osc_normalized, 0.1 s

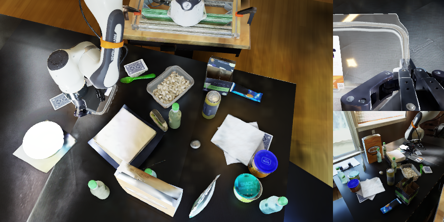R 520 -366 28, 0 1 -100, 98 -18 0, 5. Camera 970 6 1001, -44 -5 -89, -10 99 0

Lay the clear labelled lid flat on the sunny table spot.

[0.001, 0.000, 0.008, 0.000, 0.000, 0.000, 1.00]
